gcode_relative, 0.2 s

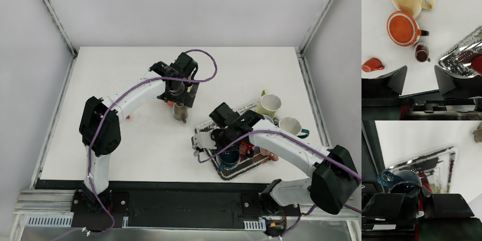R 191 -147 89, 13 24 -96, 96 20 18, 7. L 362 30 124, 42 -11 -90, -28 -96 -2, 83. Camera -182 -6 940, 49 3 -87, 2 -100 -2

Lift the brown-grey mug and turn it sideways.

T1 G91 G1 X-0.1 Y-11.9 Z-8.5 A1.9 B0.3 C-4.4 S0.1
T2 G91 G1 X5.3 Y-3.5 Z-18.1 A-0.1 B-0.3 C2.1 S81.7
